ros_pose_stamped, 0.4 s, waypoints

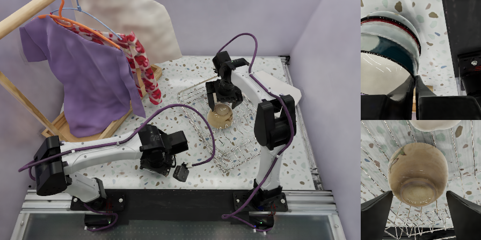R 371 -181 103, 18 -1 -98, 11 -99 3, 84. L 109 107 130, 5 0 -100, -94 33 -5, 4. Camera -164 0 952, 48 0 -87, 0 -100 0
right_pose: {position: {x: 0.3715, y: -0.1812, z: 0.1028}, orientation: {x: 0.994, y: 0.058, z: 0.088, w: 0.008}}
right_gripper: {position: 0.0844}
left_pose: {position: {x: 0.1094, y: 0.1067, z: 0.1305}, orientation: {x: -0.577, y: 0.817, z: -0.014, w: 0.019}}
left_gripper: {position: 0.0044}

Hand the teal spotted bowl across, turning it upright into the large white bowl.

right_pose: {position: {x: 0.3692, y: -0.1794, z: 0.1038}, orientation: {x: 0.993, y: 0.058, z: 0.100, w: 0.005}}
right_gripper: {position: 0.0853}
left_pose: {position: {x: 0.1098, y: 0.1054, z: 0.1192}, orientation: {x: -0.577, y: 0.816, z: -0.026, w: 0.010}}
left_gripper: {position: 0.0000}
